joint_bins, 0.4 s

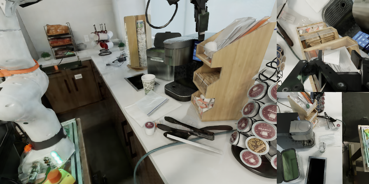R joints -12 5 -7 -91 17 110 14, 640 -155 680, 31 17 -93, 56 76 33, 62. Camera 199 -551 762, 34 80 -49, 90 -43 -10

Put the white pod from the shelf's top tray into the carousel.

124 143 128 148 130 122 127 180
